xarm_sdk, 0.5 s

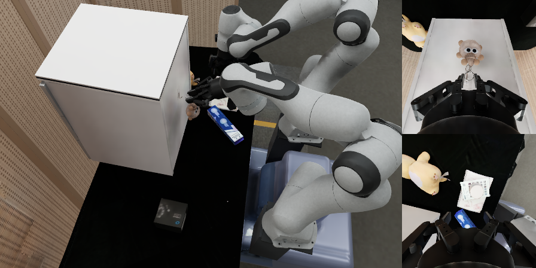R 381 -331 200, 2 7 -100, -95 -31 -4, 85. L 445 -21 375, 83 7 -56, -8 100 1, 26. Camera 219 681 1317, 14 -50 -85, -97 -26 0
right.set_servo_cartesian([381.2, -330.8, 199.8, -178.0, 3.4, -71.5])
right.set_gripper_position(846)
left.set_servo_cartesian([445.1, -20.9, 375.2, 179.1, 56.1, -176.0])
left.set_gripper_position(261)

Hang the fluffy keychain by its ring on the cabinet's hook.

right.set_servo_cartesian([381.0, -330.9, 199.6, -177.9, 3.3, -71.5])
right.set_gripper_position(850)
left.set_servo_cartesian([474.3, -27.1, 369.6, 180.3, 54.9, -175.7])
left.set_gripper_position(162)
